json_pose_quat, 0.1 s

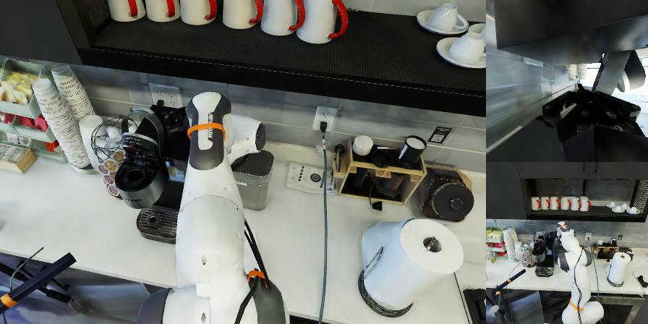R 731 402 405, 31 91 -26, -95 32 1, 0. Camera 94 3 1029, 63 16 -76, 25 -97 1
{"arm": {"position": [0.731, 0.402, 0.405], "rotation": [0.492, -0.462, 0.647, 0.356], "gripper": 0.000}}

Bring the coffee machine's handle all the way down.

{"arm": {"position": [0.719, 0.424, 0.416], "rotation": [0.493, -0.459, 0.654, 0.345]}}
